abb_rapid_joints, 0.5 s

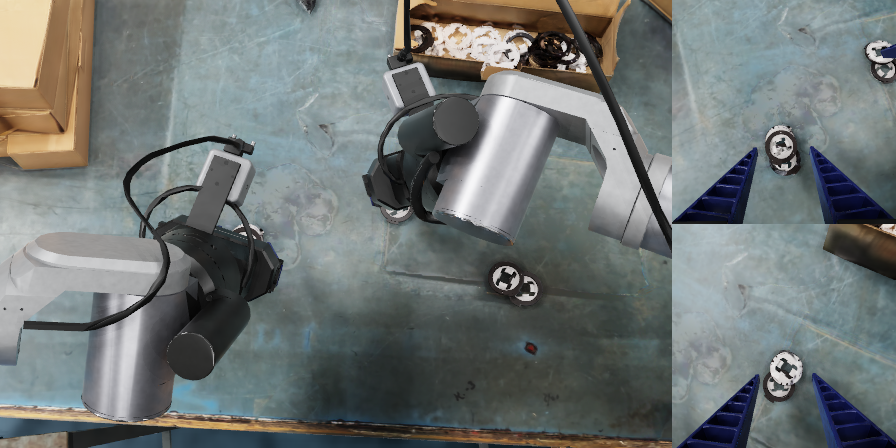R joints 77 -168 -93 -97 -88 59 -41, 458 -48 42, 33 22 -92, 39 -92 -8, 55. L joints 81 145 90 -138 59 64 6, 376 125 55, 52 -15 -84, -28 -96 0, 55. Camera 152 19 862, 29 1 -96, 5 -100 1
T_ROB_R: MoveAbsJ [77.3,-167.9,-93.4,-96.8,-88.3,59.2,-40.6], vmax, fine, tool0;
T_ROB_R: g_MoveTo 54.6;
T_ROB_L: MoveAbsJ [80.6,144.6,90.5,-138.4,59.0,63.8,6.5], vmax, fine, tool0;
T_ROB_L: g_MoveTo 54.7;

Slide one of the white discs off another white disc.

T_ROB_R: MoveAbsJ [79.6,-169.9,-91.7,-95.7,-85.4,56.9,-39.3], vmax, fine, tool0;
T_ROB_R: g_MoveTo 54.4;
T_ROB_L: g_MoveTo 54.1;
